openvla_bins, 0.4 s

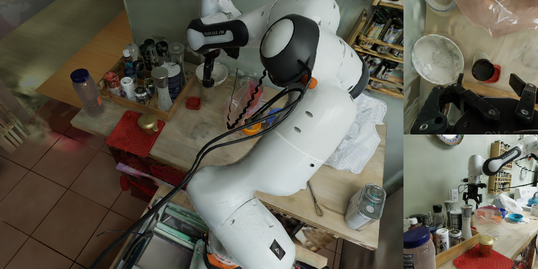R 28 -234 1076, -3 56 83, -17 82 -55, 84. Camera 878, 0 -58 -81

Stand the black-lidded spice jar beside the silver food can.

128 128 128 128 129 128 244
